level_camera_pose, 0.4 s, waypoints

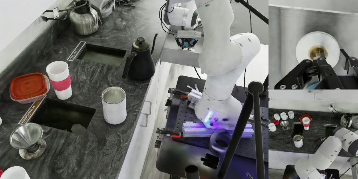R 323 952 1317, 4 100 -2, -98 4 17, 32. Camera 830, 0 70 71, 100 0 0
R581738579504600498402504517032

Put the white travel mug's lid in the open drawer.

R580742582503600500402503518021
